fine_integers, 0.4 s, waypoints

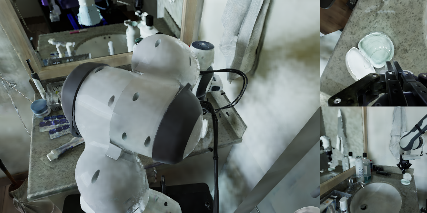R 390 -254 107, -1 -2 -100, 76 65 -2, 6. Camera -196 -47 853, 66 -8 -75, -11 -99 1
38956,-25385,10693,-13099,-28525,304,612

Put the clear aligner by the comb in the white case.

37878,-25636,11510,-13217,-28513,15,24
